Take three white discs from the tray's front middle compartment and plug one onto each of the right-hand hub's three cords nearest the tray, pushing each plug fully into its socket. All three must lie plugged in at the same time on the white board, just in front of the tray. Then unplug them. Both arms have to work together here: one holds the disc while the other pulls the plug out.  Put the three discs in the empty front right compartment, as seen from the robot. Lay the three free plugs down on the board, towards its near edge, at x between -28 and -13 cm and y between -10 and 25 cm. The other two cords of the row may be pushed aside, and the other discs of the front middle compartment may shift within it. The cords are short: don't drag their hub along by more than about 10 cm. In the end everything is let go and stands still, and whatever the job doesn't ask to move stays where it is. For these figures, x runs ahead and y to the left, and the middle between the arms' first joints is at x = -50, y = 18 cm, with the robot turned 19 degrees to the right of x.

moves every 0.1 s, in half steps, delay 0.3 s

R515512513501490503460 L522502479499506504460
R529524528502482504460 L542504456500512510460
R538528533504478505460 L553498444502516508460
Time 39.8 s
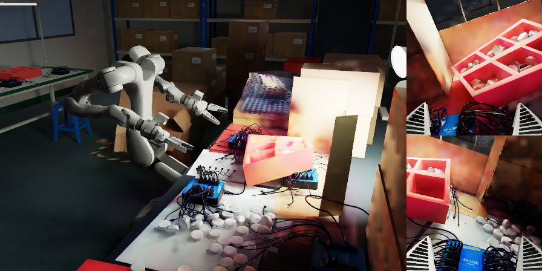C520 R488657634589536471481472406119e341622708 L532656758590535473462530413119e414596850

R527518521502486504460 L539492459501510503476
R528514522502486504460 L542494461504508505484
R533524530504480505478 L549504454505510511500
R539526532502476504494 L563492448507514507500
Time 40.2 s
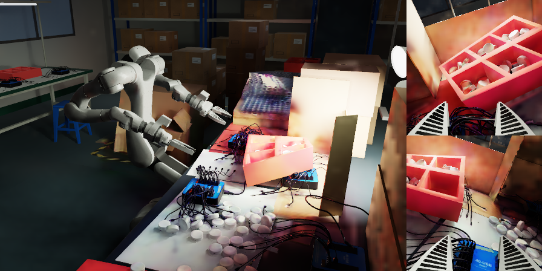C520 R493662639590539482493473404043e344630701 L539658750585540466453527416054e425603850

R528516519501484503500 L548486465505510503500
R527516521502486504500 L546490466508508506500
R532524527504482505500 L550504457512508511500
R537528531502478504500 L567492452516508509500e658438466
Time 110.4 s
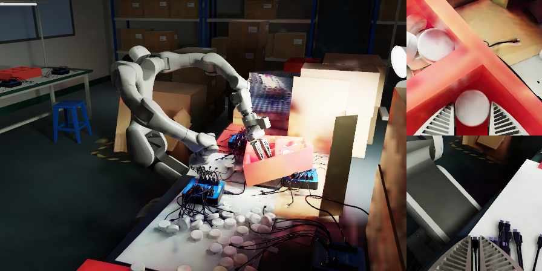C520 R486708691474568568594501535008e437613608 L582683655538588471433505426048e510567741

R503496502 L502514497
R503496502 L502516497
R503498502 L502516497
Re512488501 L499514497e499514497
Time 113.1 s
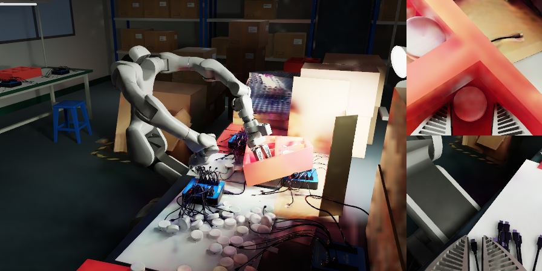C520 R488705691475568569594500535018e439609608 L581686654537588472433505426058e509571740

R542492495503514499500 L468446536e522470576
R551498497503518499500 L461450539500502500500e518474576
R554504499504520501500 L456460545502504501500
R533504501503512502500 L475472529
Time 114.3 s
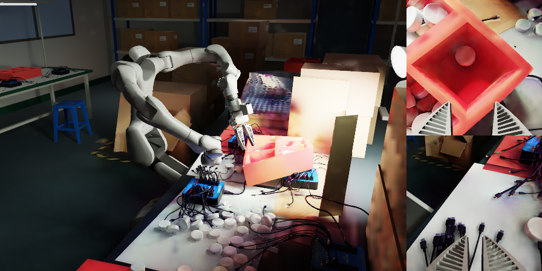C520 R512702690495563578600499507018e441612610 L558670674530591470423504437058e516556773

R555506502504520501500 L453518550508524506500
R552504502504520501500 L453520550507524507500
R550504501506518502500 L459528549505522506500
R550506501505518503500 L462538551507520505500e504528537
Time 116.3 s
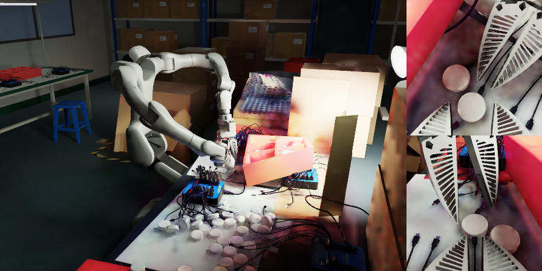C520 R536703691518557580597501478018e443618615 L537700702509596473405500468058e517571792

L501512506
L499510504
L501506503
L502504501
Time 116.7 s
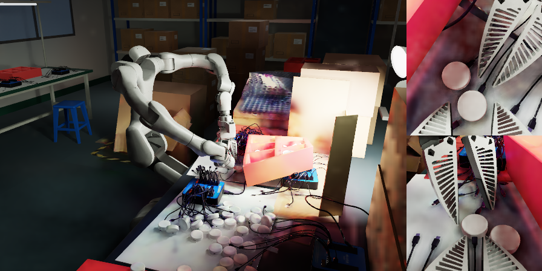C520 R536703691518557580597501478018e443618615 L537702703509596473405500468058e517572792

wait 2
R501504503 L500506500
R501506506 L501510498500502500500
R503506507 L501512498
R503504509 L501512498
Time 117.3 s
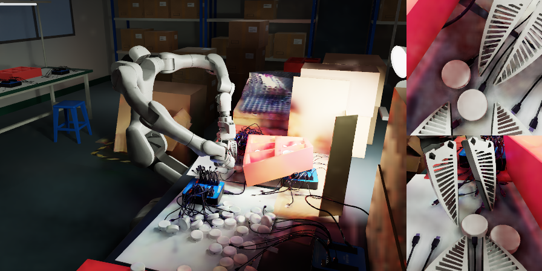C520 R535703691518557580597501478018e443618615 L537703703509596473405500468058e517573792

R504504508 L498508499
R504506508 L499508497
R504506508 L499510497
R506506509 L501512498
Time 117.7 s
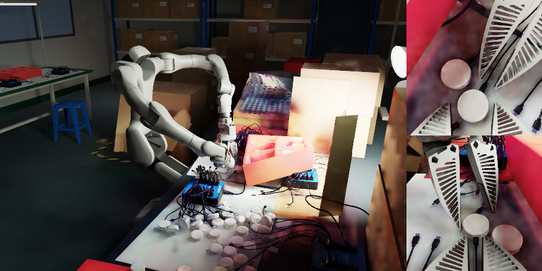C520 R535704692518557580597501478018e443619615 L537705703509596472405500469058e517574791

R504504508 L500508500
R505506506 L499508497
R504508505 L499510497
R504506505 L499510497
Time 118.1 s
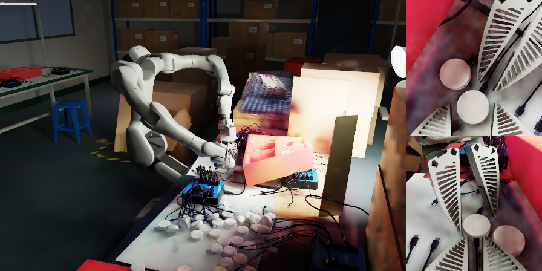C520 R535705693518558580597501478018e444620616 L538707703509596472405500469058e518575791

R504504505 L498510499
R505504506 L499510497
R504504505 L501510498
R505502503 L500506500
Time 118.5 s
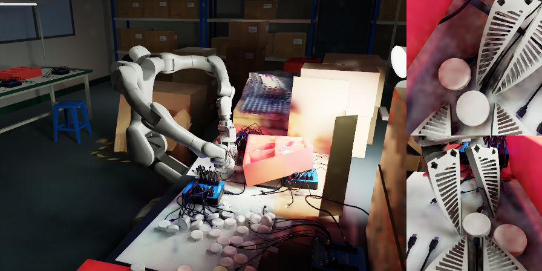C520 R536707694518558580597501478018e444620617 L538708702509596472405500469058e518576790

R503500502
R503498502
R503498502
R503498502
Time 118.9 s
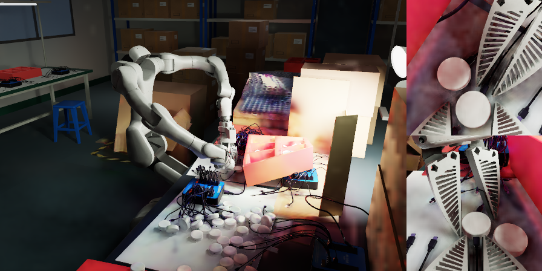C520 R536708694518558580597501478018e445621617 L538710702509596473405500469058e518576790

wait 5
R500500500500500500482 L500500500500502500460
R500500500500500500482 L500500500500502500460
R500500500500500500493 L500500500500500500460
R500500500500500500493 L500500500500500500460
R500500500500500500493 L500500500500500500460
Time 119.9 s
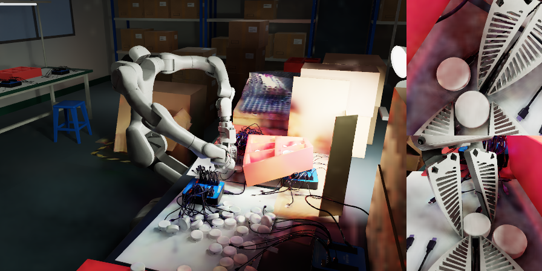C520 R536708694518558580597501478008e445621618 L538710702509596472405500470048e518576790

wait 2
R499500494
R497500491
R497500486
R496500485
R495502482
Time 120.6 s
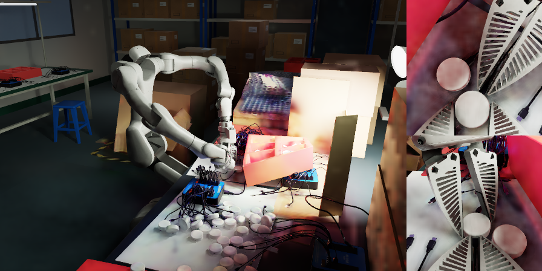C520 R536708694518558580597501478008e445621617 L538710702509596472405500470048e518576790

R496502481
R497488483 L499476504
R497474483 L498450506
R489470485500496500493 L503428492499500497490
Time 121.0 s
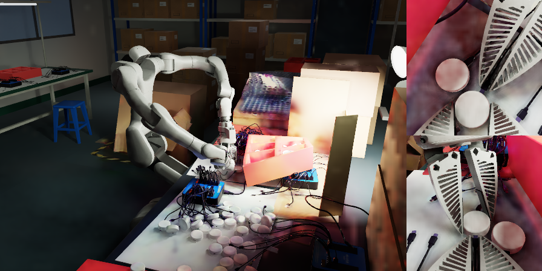C520 R536708692518558580598500478008e444621617 L537710702509596472405500470048e518576790

R479476485497492501493 L508424481500502493490
R476482488497492501493 L509428477498502492490
R469490493496488499493 L507430473498502492490e496480502
R459498493494484501493 L509428470498504492490e498480496
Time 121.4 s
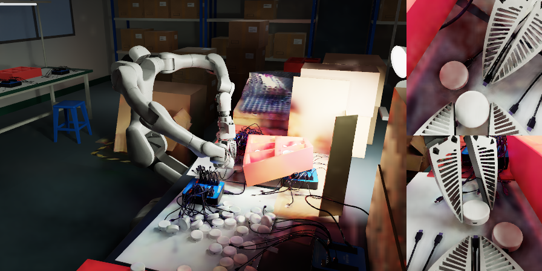C520 R533703690516558580598500481008e443618614 L537699702510596473405501470048e517571791

R456500496494484501493 L504440473500504493490
R457500495494484501493 L516444463500502490490
R456500496496482499493e493498495 L530444453498504489490
R459500496496484499493e493498495 L534448451500504490490
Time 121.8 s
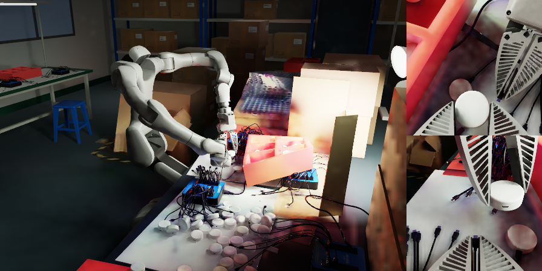C520 R526702689508560579600500490008e442616613 L539686696515595472404506471048e517566790

R457500499494484501493 L538460449500502490490
R455500498494482501493 L543468445498502492490
R459498496494484501493 L545472446498504492490
R456500496493484500493 L548472445500504490490
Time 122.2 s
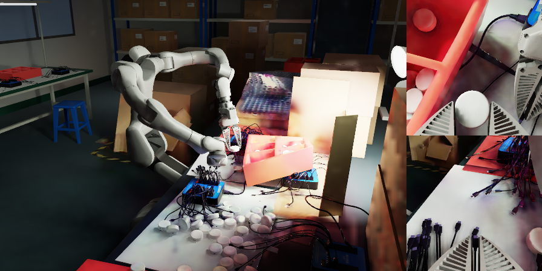C520 R517702689498563578600500502008e442615612 L545677687521594471405513473048e517561783

R456500496494482498493 L546474444498502489490
R457500495496484499493 L546474444498502489490
R466504496496488502493 L549478444498504492490
R473508496496490502493 L552482443498504492490
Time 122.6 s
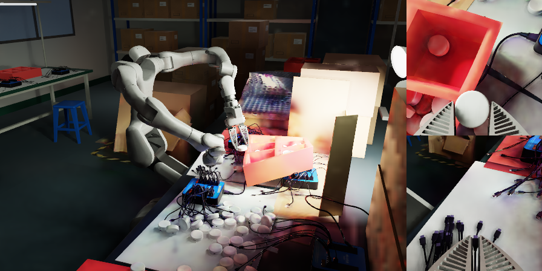C520 R509702689489566574599500515008e442613611 L555672677526592471405519474048e517559773

R478512497496490499493 L550486449498502492490
R487512498 L552510468499502494490
R494512498 L555530480499502494490
R497514498 L551540489
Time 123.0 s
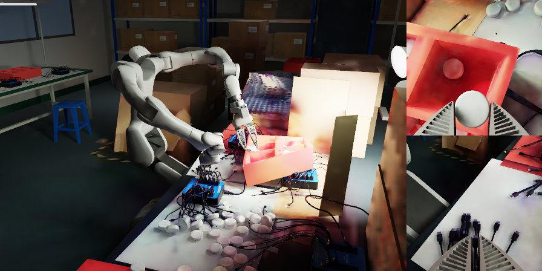C520 R503704689483568571597500522008e442612610 L565669668531590470406525476048e516559764

R496514499e508494503 L542548495
R496512499e509492501 L537550503
R507498500 L530546506
R506498502 L522532503
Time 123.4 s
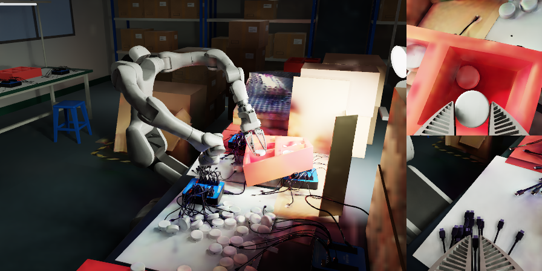C520 R501707688482568571597501524008e442612611 L576677666534589469407527477048e516562758

R503502499 L514528497
R503502499 L510526492
R500504500 L507524493
R498504503 L505520493
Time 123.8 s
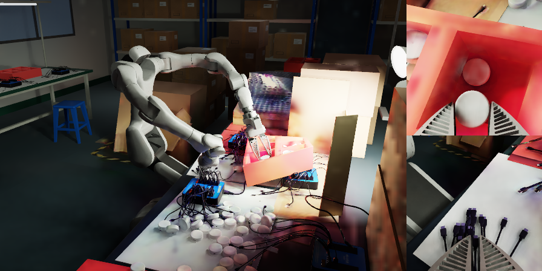C520 R502707688482569571597500524008e443612611 L581684668533589469407527477048e516566756

Re506490499 L502512494
Re507488500 L502508494
R508496498 L502508494
R506498499 L502510494
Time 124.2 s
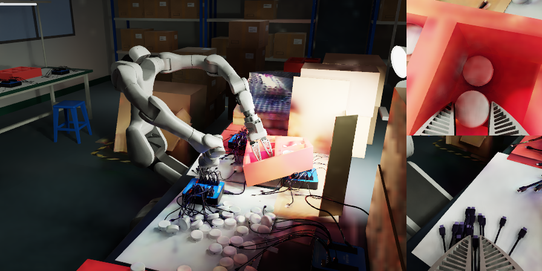C520 R502708688482569571597501524008e443612611 L582688667533589469407527477048e516569754

L502510494
L503510492
R500502500 L503510492
L500508493
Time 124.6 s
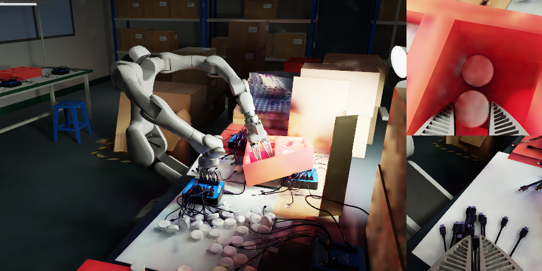C520 R502708688482569571597500524008e444611611 L583690667533589469407527477048e515570753

L498504496
Re506492502
Re504492501
R507496500
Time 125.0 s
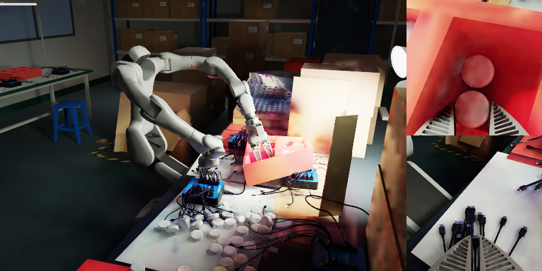C520 R502708688483568571597500524008e444611611 L583691666533589469407527477048e515571752

R504498501
hold
hold
R498500499500500500514 L501500498500500500514
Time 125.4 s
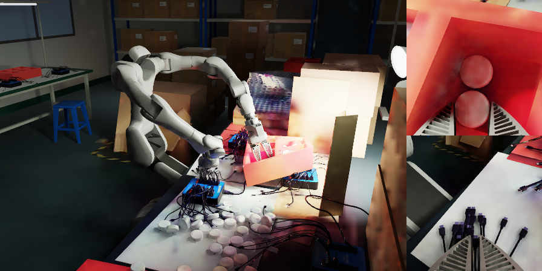C520 R502708689483568571597500524008e445610611 L583691666533589469406527477048e515572752

R500500500500500500512 L501500498500500500512
R500500500502500501510 L501498498500500500511
hold
hold
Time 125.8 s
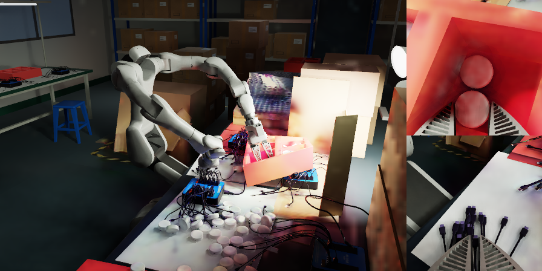C520 R502708688483568571597500524018e445610611 L583691666533589469407527477056e515572752

hold
hold
R498486499 L494476505
R502474497 L486454510
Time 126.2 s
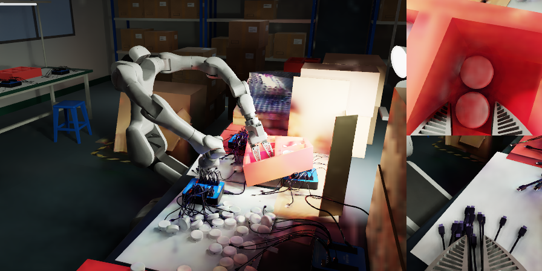C520 R502708688483568571597500523018e445610611 L583691666533589469406527477058e515571752

R523474492501510498500 L479436505
R540482489501520498500 L473432496
R542488488503522499500 L474436492
R544492489503522499500 L465444495e503478524
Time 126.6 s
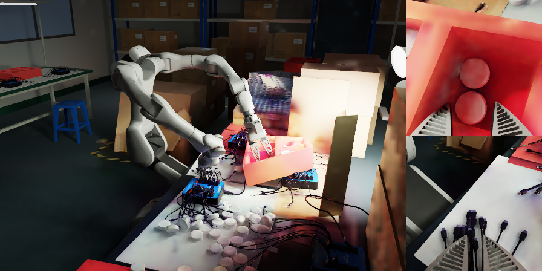C520 R503705688483567572598501522018e444609611 L580684666533589469406527477058e515567755

R550498488504524498500 L452446499499500502500e503480531
R546500490506524499500 L448460505
R546502490504524501500 L447480520499500504500
R547504489503526499500 L439498531498500506500
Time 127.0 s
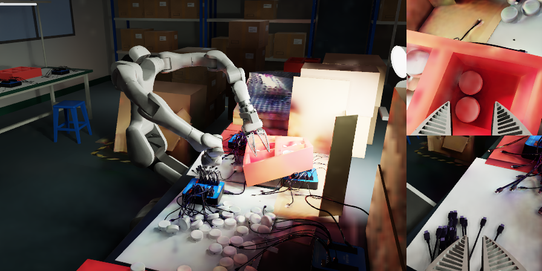C520 R512703687495566575600499507018e442608609 L572672664533589468406526477058e516562759

R548504487503526499500 L435512540497500508500
R544502489504524501500 L435518540499502509500
R546500490506524499500 L438522540497502508500
R546502490504524498500 L439520538496500509500
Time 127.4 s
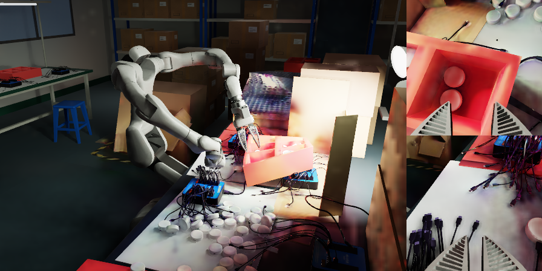C520 R520703686507564577600499492018e440609608 L562670667530589467406523477058e517561767

R527502492503516499500 L460514526498498506500
R527502492502516501500e488514499 L463514525498500506500
R540502491504520501500 L447520531497502508500
R537510489504524501500 L438524540496500509500
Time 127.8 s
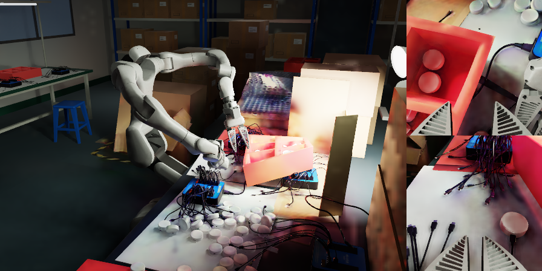C520 R528703685519561577597499476018e438610608 L551673674525590465404518478058e518563777

R542508488504526501500 L450538543496500509500
R544502489504524501500 L465552546495500511500
R544502489503524499500 L474554545498500510500
R525502493502514501500 L495558538498500510500
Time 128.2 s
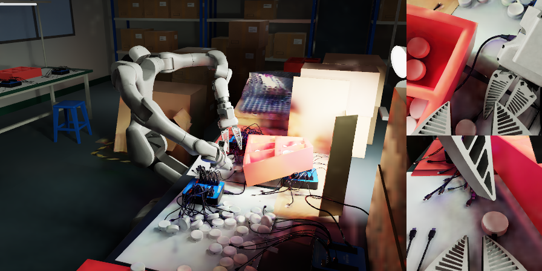C520 R538703683532558575592500461018e436613608 L540678681520590462403513478058e517567786

R505502496 L517562531497500508500
R502500497 L526562530497498508500
L515540520498498506500
L516532516e498526510
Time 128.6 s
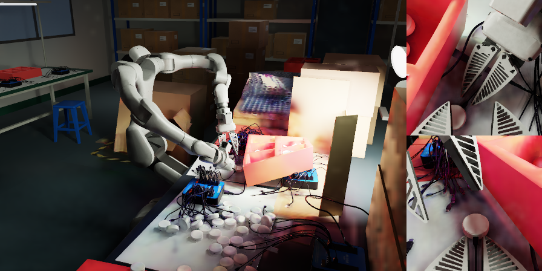C520 R543704682539557572588501452018e435613608 L539689688514591460402506479058e517572794

L518530513498500503500e499526509
L512536518
L511526512
L509520508501500503500
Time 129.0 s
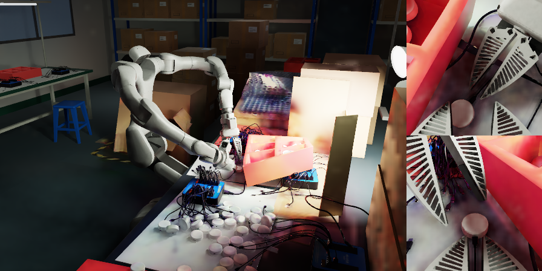C520 R543703682539557572587501451018e435613608 L543695690513590459402504479058e516576796

L507516507
L507514505
L505512503499500502500
L504512505
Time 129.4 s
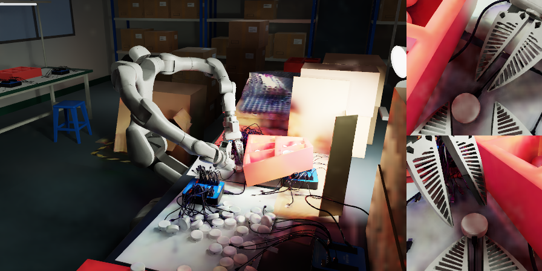C520 R543703682539557572587501451018e435613608 L546700693511590459402502479058e516579796

L504510505
L504510505
L504510505501498503500
L501506503
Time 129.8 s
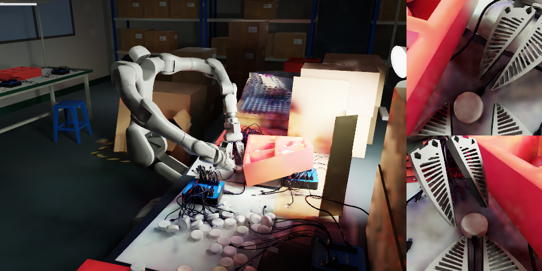C520 R543703682539557572587501451018e435613608 L547702693510590458402501479058e516580796

hold
L497502501
L496502502
L496502502
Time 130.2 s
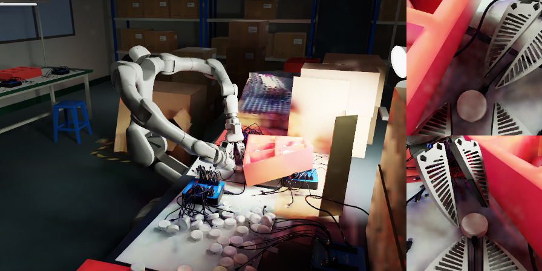C520 R543703682539557572587501451018e435613608 L547703694510590458402501479058e516580796

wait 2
R502502501 L497506501499502502500
R502504504 L497510501
R503504507 L504510501498502499500
R504504508 L504510501
R504504508 L504510501498502499500
R504502505 L504508501
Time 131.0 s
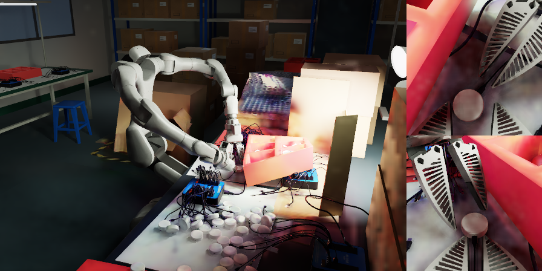C520 R543704682539558572587501451018e435614608 L546704694508590458402499480058e516581796

R505504503 L506508499
R507506505 L506508499
R505508506 L504510498
R505504506 L502508497
